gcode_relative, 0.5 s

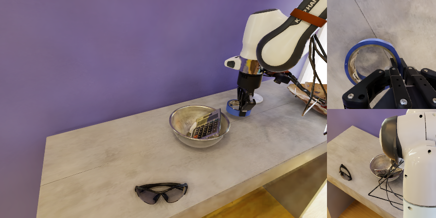R 506 212 46, 0 -3 -100, -83 56 -1, 11. Camera 146 761 439, 74 -42 -53, -50 -86 -2

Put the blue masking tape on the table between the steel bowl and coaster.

G91 G1 X0.3 Y0.2 Z-12.5 A0.0 B0.0 C0.0 S0.2
